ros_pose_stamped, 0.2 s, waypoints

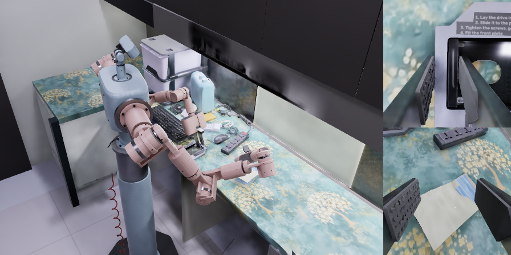R 515 -265 150, 19 71 -67, 98 -9 18, 56. L 425 83 22, 14 -40 -90, -95 -33 0, 23. Camera -258 -1453 1292, 31 76 -56, 93 -38 0
right_pose: {position: {x: 0.5150, y: -0.2651, z: 0.1504}, orientation: {x: -0.652, y: -0.642, z: -0.349, w: 0.203}}
right_gripper: {position: 0.0563}
left_pose: {position: {x: 0.4249, y: 0.0833, z: 0.0216}, orientation: {x: 0.794, y: -0.567, z: 0.179, w: 0.126}}
left_gripper: {position: 0.0226}

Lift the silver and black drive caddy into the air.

right_pose: {position: {x: 0.5150, y: -0.2651, z: 0.1502}, orientation: {x: -0.652, y: -0.641, z: -0.349, w: 0.204}}
right_gripper: {position: 0.0555}
left_pose: {position: {x: 0.4263, y: 0.0828, z: 0.0434}, orientation: {x: 0.794, y: -0.568, z: 0.179, w: 0.125}}
left_gripper: {position: 0.0113}
